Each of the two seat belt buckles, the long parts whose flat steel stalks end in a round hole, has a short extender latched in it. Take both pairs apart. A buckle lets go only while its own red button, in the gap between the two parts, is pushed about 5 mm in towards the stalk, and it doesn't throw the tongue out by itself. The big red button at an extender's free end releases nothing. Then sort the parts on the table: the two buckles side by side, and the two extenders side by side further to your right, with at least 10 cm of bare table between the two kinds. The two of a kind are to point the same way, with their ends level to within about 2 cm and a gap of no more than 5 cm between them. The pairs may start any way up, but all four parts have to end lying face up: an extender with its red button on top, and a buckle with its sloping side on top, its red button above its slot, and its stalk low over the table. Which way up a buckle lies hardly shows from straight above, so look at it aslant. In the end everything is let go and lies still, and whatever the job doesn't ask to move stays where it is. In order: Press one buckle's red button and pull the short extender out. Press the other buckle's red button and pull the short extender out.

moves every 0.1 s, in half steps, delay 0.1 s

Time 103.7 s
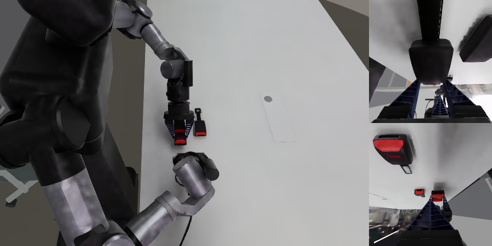C555 R504718369498577564400500496000e458657277 L496730391503584445600500505053e452649478

R486510526 L509522486
R487510524502502500500 L509520486500502500490
R486508526 L506518491
R487510524 L505514495
R489508524 L503512497
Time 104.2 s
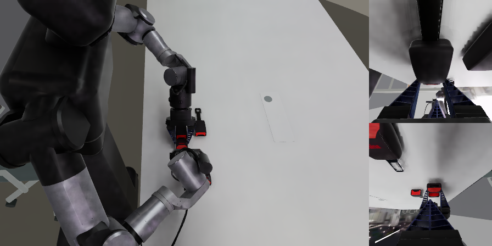C555 R501721375498577564400500497000e457660280 L497736388502584446600500503053e454653474

R489510520 L503510497
R492508519 L503508497
R492508517 L500508498
R495506513 L500506498
R497506512
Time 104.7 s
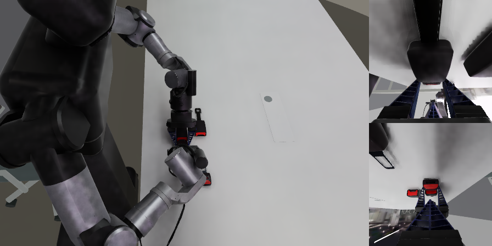C555 R499723379498577564400500497000e457661282 L498738388502584446600500503053e454654472

R497508512
R497506514
R497504512
R500504510
R500504510
